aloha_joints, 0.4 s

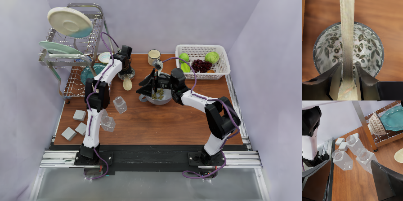R joints 31 100 59 43 -52 29, 316 57 249, 11 99 2, 88 -9 -46, 73. L joints -17 137 122 -46 -14 -25, 542 168 71, 52 10 -85, 20 -98 0, 23. Camera -160 5 965, 48 -1 -88, 0 -100 1
[-0.301, 2.398, 2.134, -0.799, -0.252, -0.429, 0.27, 0.546, 1.748, 1.038, 0.747, -0.915, 0.505, 0.86]

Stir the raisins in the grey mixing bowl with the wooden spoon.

[-0.317, 2.296, 2.177, -0.884, -0.203, -0.458, 0.00, 0.479, 1.834, 1.128, 0.737, -1.039, 0.696, 0.52]
